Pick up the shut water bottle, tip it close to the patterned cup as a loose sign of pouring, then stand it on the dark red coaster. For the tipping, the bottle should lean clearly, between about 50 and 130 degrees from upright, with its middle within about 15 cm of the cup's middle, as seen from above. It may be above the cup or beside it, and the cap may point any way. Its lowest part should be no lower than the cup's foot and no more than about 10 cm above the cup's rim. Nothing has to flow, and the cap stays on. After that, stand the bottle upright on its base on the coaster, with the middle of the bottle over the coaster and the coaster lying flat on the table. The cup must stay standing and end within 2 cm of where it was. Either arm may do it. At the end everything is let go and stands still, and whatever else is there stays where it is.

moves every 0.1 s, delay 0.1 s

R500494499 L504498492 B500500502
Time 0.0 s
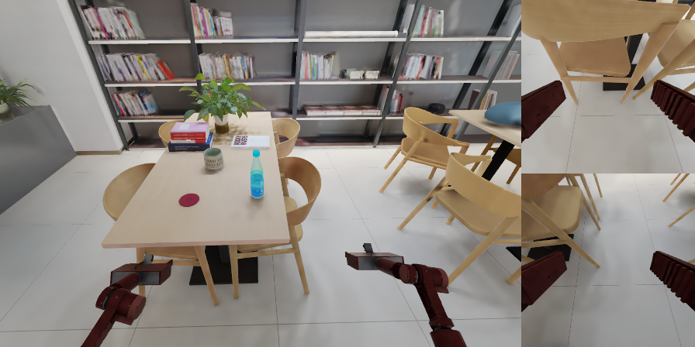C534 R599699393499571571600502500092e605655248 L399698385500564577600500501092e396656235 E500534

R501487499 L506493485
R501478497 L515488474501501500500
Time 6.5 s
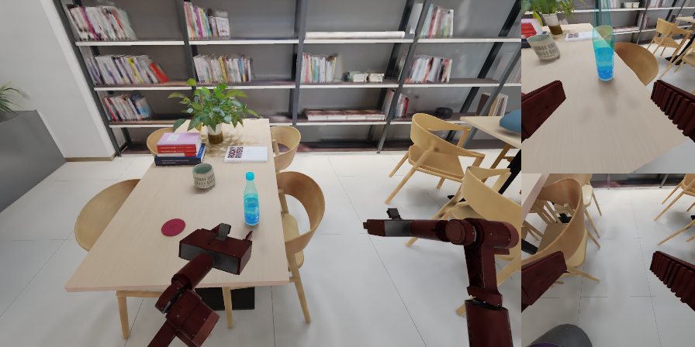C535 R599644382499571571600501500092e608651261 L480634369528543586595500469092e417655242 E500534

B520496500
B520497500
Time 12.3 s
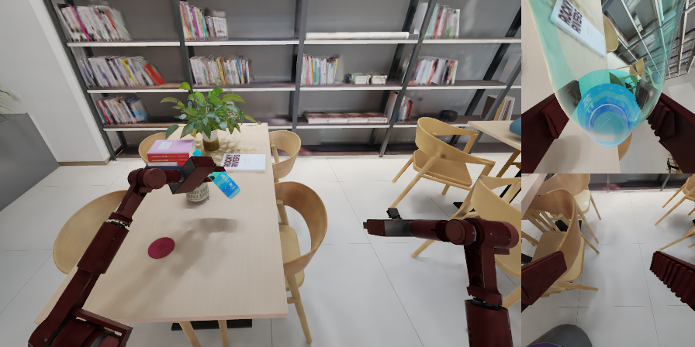C535 R599644382499571571600501500092e608651261 L459624432558543569564423494057e401630298 E500534

L490498516485493482490
L492499515486494484490
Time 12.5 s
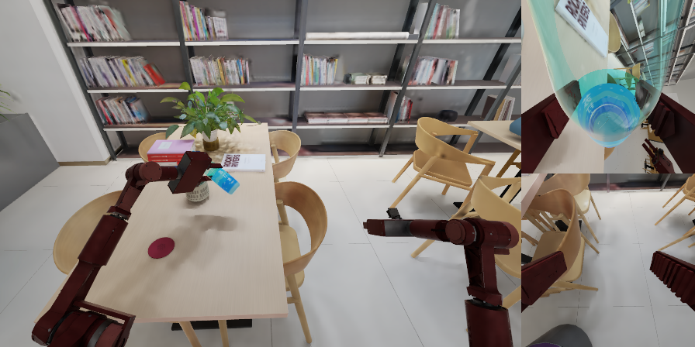C535 R599644382499571571600501500092e608651261 L457624436560543567553415507057e402627301 E500534

L493498513487494486490
L495498510490495489490
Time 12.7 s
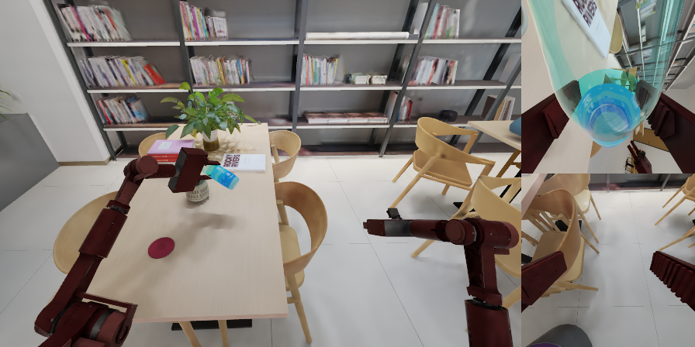C535 R599644382499571571600501500092e608651261 L455624439562543565542411518057e402624304 E500534

L496498507493496492490
L498499503496498496490
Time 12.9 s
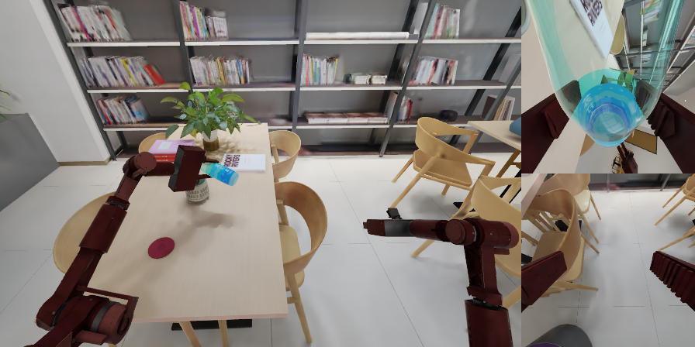C535 R599644382499571571600501500092e608651261 L454624441563543565535410526057e403623305 E500534

hold
hold
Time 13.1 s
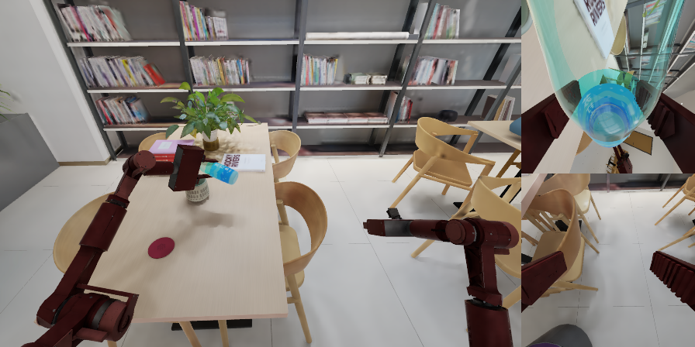C535 R599644382499571571600501500092e608651261 L453624441563543565533410528057e403622306 E500534

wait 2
L499500497503502502490
L497500494505503505490
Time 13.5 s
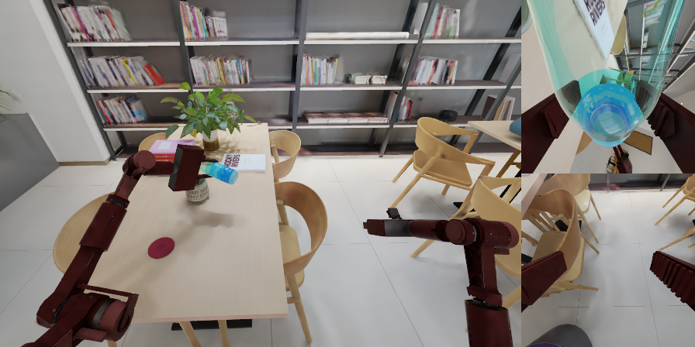C535 R599644382499571571600501500092e608651261 L454623441563543564533410527057e403622306 E500534

L494500489509505510490
L492500486512507513490
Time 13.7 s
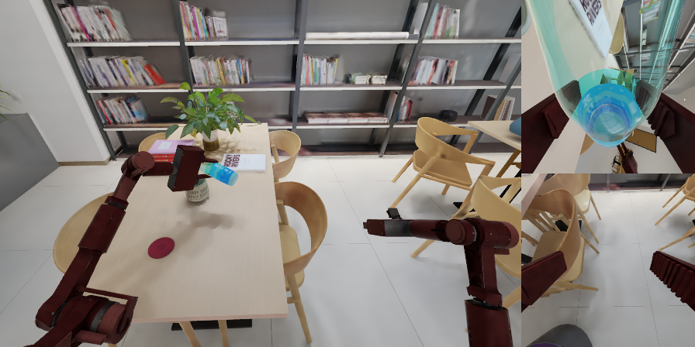C535 R599644382499571571600501500092e608651261 L453623439563542565538410521057e402623304 E500534

L489501482515508516490
L487501479517509518490
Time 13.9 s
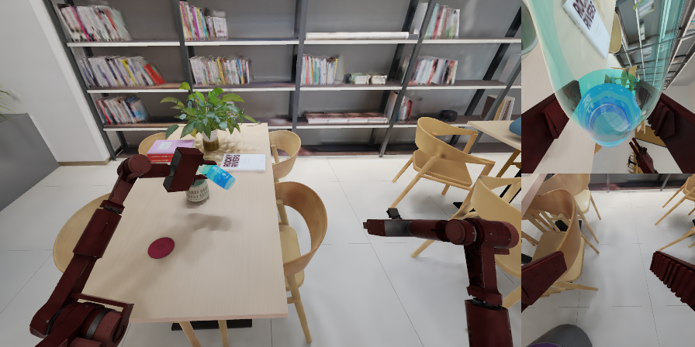C535 R599644382499571571600501500092e608651261 L451623436563542566549413509057e399626302 E500534

L486502477516510519490
L485501476516510519490
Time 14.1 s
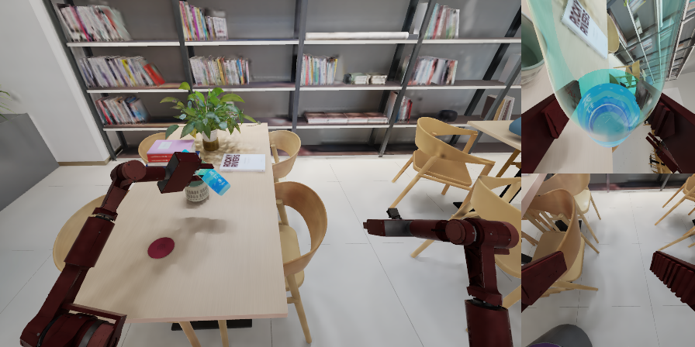C535 R599644382499571571600501500092e608651261 L448623431562542566561421494057e396629298 E500534

L484501474517509519490
L483502472517509519490
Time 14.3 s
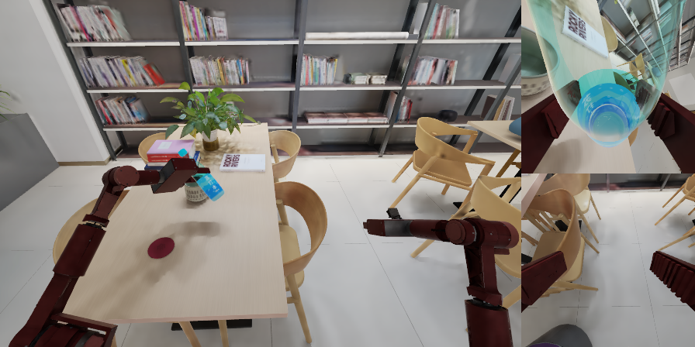C535 R599644382499571571600501500092e608651261 L445622426560542567570432480057e391632294 E500534

L480505468516509519490
L477503465516508520490
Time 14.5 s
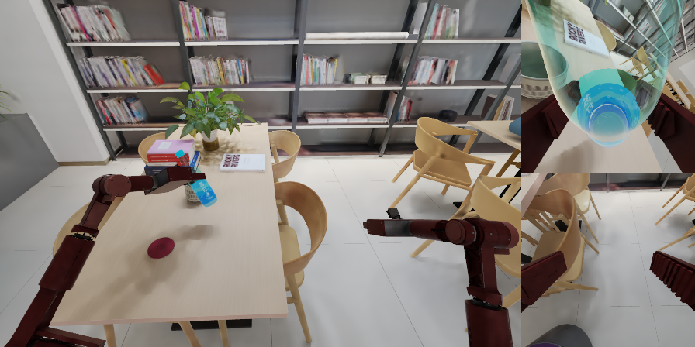C535 R599644382499571571600501500092e608651261 L441623420559542569577446466057e386635289 E500534

L472504458515507520490
L468505451515507519490
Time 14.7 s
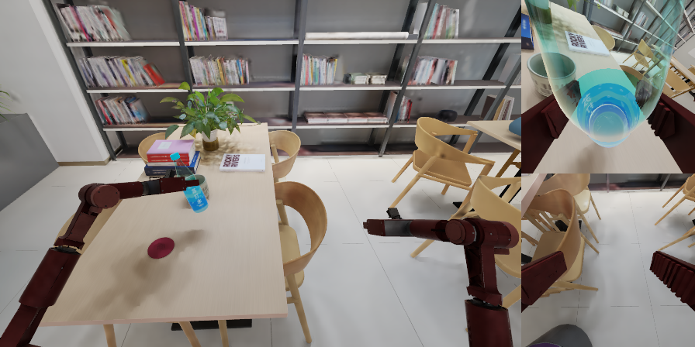C535 R599644382499571571600501500092e608651261 L438623414558542570581458458057e382638284 E500534

L464509448512505517490
L463512449510503515490
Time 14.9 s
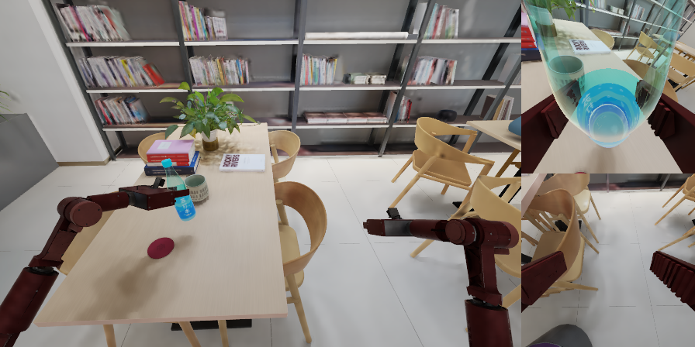C535 R599644382499571571600501500092e608651261 L430624402555542572583479449057e372641271 E500534

L467516456508502512490
L471519462505500508490
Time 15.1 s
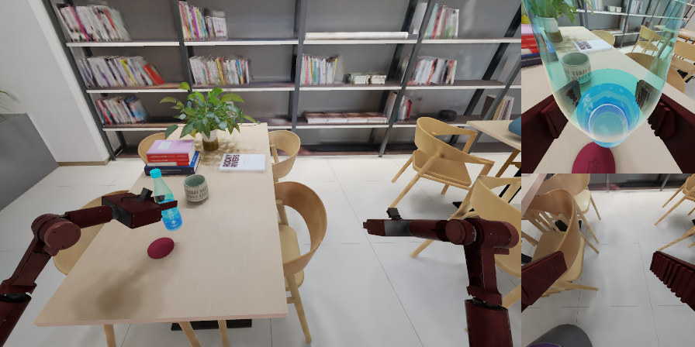C535 R599644382499571571600501500092e608651261 L422626392552542574584491446057e366643260 E500534

L478518473502499504490
L484515482
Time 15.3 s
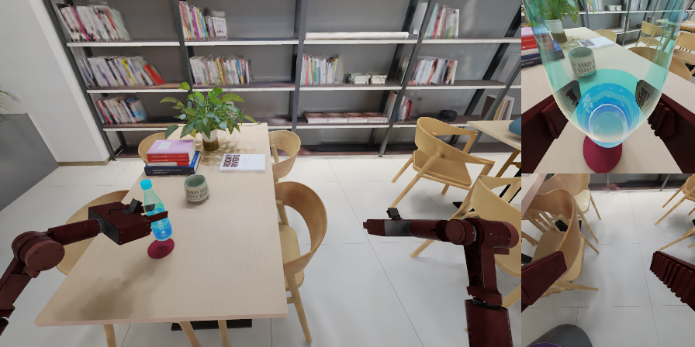C535 R599644382499571571600501500092e608651261 L417630384550542575584497446057e362644250 E500534

L492508492
L498503498
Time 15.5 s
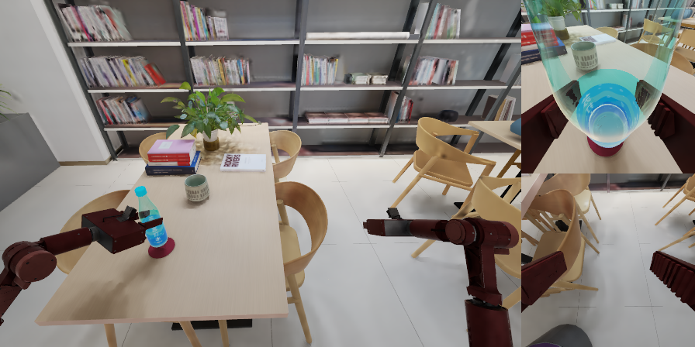C535 R599644382499571571600501500092e608651261 L414633382549543576584498446057e361644246 E500534

hold
hold
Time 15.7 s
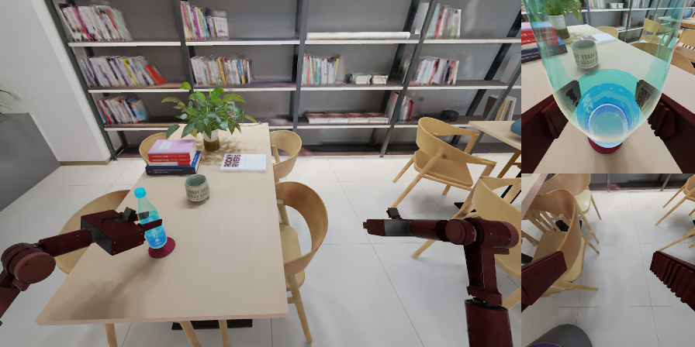C535 R599644382499571571600501500092e608651261 L414633381549543576584498446057e361645245 E500534

L500506500501500501490
L500512500
L500515500500500501490
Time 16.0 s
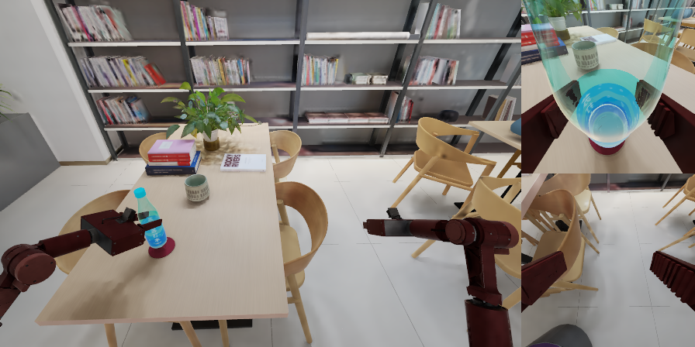C535 R599644382499571571600501500092e608651261 L413634381549542576584499446057e361645244 E500534

L500516500
L500513500501501501490
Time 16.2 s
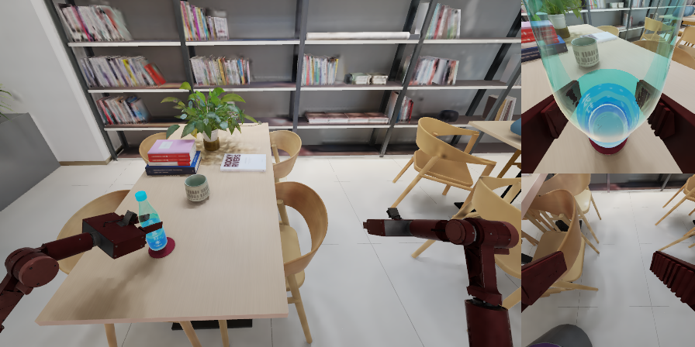C535 R599644382499571571600501500092e608651261 L413637382549542576584499446057e361645243 E500534

L500509499
L500506499
